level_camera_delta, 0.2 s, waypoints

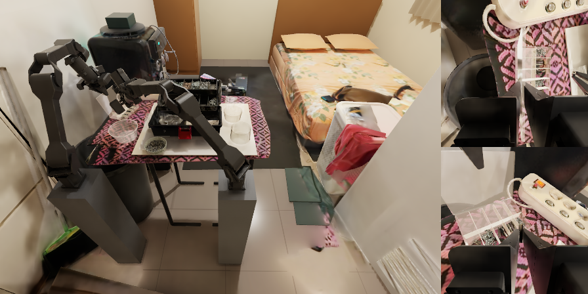R -443 557 886, -42 61 67, 72 -23 66, 4. L -572 535 917, 32 94 13, 93 -28 -24, 1. Camera 628, 0 70 71, 100 0 0

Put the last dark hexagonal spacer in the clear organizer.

R472511497502503507496 L500500500500500500499
